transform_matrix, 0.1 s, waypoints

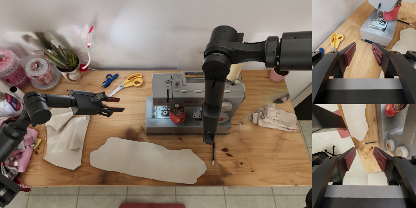R 301 -213 305, -6 -17 -98, 96 -27 -1, 48. L 498 140 141, 31 -67 -68, -91 -42 1, 45. Camera 24 -28 1050, 47 0 -88, 1 -100 0
right matrix: 0.269 0.962 -0.056 0.301 0.947 -0.275 -0.168 -0.213 -0.177 -0.007 -0.984 0.305; gripper: 0.048
left matrix: 0.292 -0.906 0.307 0.498 -0.613 -0.424 -0.666 0.140 0.734 0.006 -0.679 0.141; gripper: 0.045

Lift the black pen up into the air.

right matrix: 0.271 0.961 -0.059 0.301 0.944 -0.277 -0.177 -0.213 -0.186 -0.008 -0.982 0.305; gripper: 0.050
left matrix: 0.181 -0.964 0.194 0.428 -0.654 -0.265 -0.709 0.099 0.735 0.001 -0.678 0.191
